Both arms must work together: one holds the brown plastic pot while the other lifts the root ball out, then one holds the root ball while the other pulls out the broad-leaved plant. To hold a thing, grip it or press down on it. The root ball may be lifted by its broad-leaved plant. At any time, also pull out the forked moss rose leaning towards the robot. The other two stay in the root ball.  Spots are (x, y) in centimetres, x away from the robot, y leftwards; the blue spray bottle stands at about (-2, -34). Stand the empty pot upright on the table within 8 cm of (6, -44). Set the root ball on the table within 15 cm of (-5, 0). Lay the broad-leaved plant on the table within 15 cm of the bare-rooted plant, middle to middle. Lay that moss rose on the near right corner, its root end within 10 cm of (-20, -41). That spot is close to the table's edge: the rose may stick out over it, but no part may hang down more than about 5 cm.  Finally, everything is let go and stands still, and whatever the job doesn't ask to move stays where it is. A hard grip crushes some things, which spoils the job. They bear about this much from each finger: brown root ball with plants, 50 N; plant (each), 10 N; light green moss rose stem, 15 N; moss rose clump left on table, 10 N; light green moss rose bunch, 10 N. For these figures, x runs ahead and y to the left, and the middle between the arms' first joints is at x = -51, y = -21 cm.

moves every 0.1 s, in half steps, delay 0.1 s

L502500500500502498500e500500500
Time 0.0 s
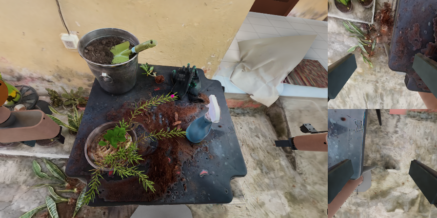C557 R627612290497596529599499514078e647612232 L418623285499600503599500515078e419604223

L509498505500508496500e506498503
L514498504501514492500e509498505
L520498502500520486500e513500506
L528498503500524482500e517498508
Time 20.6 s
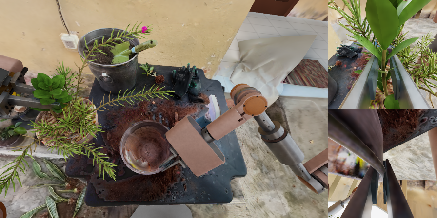C557 R516612265443575468566519427005e622597258 L454564288593535505505499400015e405593229

R704468466509498475500e617496502
R708480463514498471500e615492496
R707490459516500468500e612488490
R698498460518502466500e607484485
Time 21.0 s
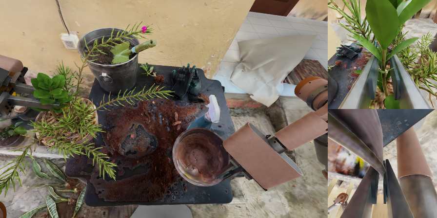C557 R557606257459587472569510429005e644596258 L454564288593535505505499400015e405593229

R682502462520502466500e595482483
R661504467518504466500e581482482
R632504472516504472500e564484484
R599502480513504479500e550488486
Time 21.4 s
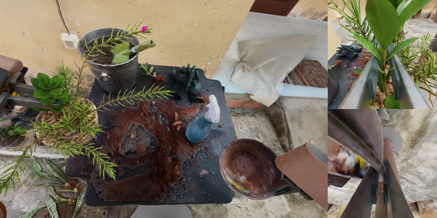C557 R593606250481597484569501428005e662593255 L454564288593535505505499400015e405593229

R560500489510502487500e529492491
R523500497505500495500e510496497
R504500499
hold
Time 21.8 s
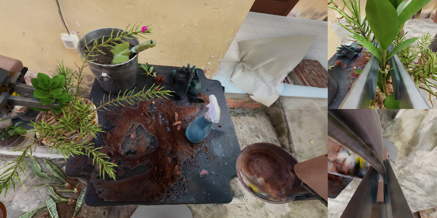C557 R604606248489599489568500427005e668592253 L454564288593535505505499400015e405593229

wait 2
R497498506e498500502
R491494521500502504500e496500503
R483488542501504508500e491500507
R474482563501506510500e485498510
R470476581500506514500e478496515
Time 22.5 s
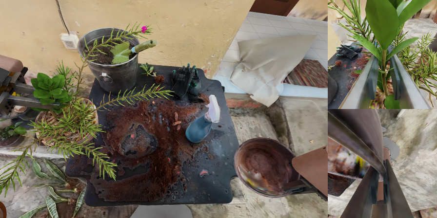C557 R601605253485598489568502426005e667592254 L454564288593535505505499400015e405593229

R470472597500506516500e476496517
R472472611500506518500e471494521
R475472622500506518500e467494522
R484474629500508518500e465492524
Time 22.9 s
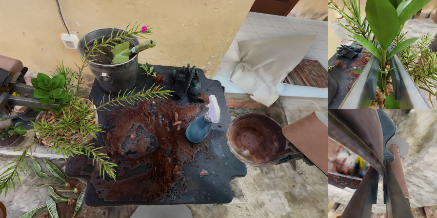C557 R596600274474596490565510425005e662591258 L454564288593535505505499400015e405593229

R490480630498506518500e463490524
R499490627496504518500e463490524
R503500621496502518500e461488523
R509510610494500517500e459488523
